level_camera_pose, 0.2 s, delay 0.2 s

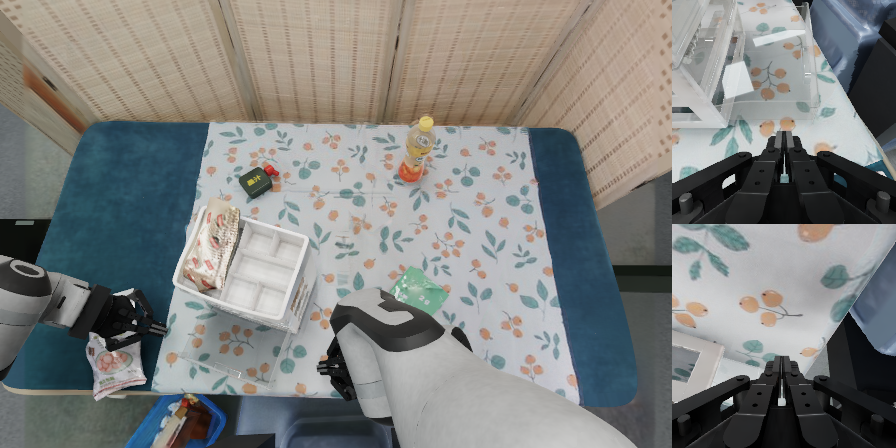R -29 806 30, -62 78 -4, 15 7 -99, 1. L -382 789 105, 67 72 -18, -29 3 -96, 2. Camera 869, -1 92 40, 100 1 0
R493701258438578496515507401001 L405697276567572482471503404002

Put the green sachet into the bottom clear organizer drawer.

R502703277449586492533511406000 L403688278567571479470500405000
